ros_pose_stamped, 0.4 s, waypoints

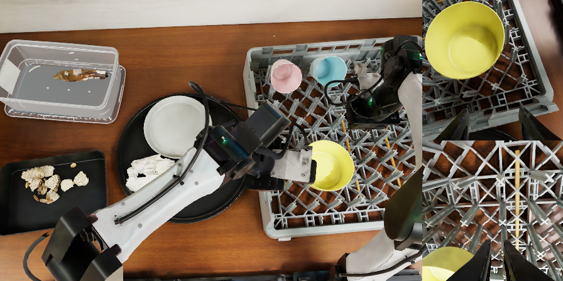R 345 -308 153, 3 9 -100, -3 -100 -9, 13. L 228 -123 188, -1 -59 -80, -97 18 -13, 47. Camera 32 28 894, 36 -1 -93, -4 -100 -1
right_pose: {position: {x: 0.3449, y: -0.3080, z: 0.1530}, orientation: {x: -0.999, y: 0.018, z: -0.015, w: 0.046}}
right_gripper: {position: 0.0128}
left_pose: {position: {x: 0.2282, y: -0.1233, z: 0.1878}, orientation: {x: 0.591, y: -0.744, z: 0.244, w: 0.197}}
left_gripper: {position: 0.0466}

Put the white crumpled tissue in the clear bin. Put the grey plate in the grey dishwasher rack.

right_pose: {position: {x: 0.3501, y: -0.2485, z: 0.1567}, orientation: {x: -0.995, y: 0.047, z: -0.012, w: 0.083}}
right_gripper: {position: 0.0186}
left_pose: {position: {x: 0.2344, y: -0.0766, z: 0.1769}, orientation: {x: 0.609, y: -0.739, z: 0.220, w: 0.185}}
left_gripper: {position: 0.0577}
